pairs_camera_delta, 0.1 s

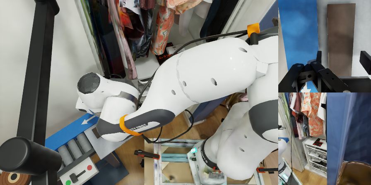R -128 124 825, 4 44 90, 57 72 -38, 68. Camera 968, 0 -45 -89

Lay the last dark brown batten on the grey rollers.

position x=+9 y=-7 z=-1 rotation rx=-0.7 ry=-2.3 rz=+0.1 grip=-1
